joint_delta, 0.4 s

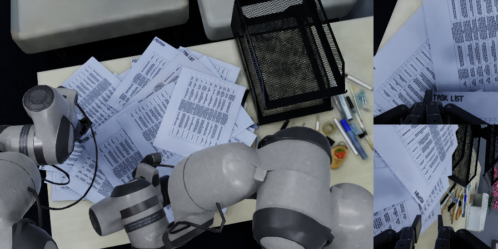R joints 19 29 40 -126 -50 89 77, 317 -87 104, 22 -82 -53, 14 -51 85, 28. L joints 4 19 -11 -131 7 148 -36, 523 242 62, 0 0 -100, 39 -92 0, 0. Camera 145 4 1261, 27 -7 -96, -27 -96 0

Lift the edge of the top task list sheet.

R500500500500500500500499 L501516501503498513499501
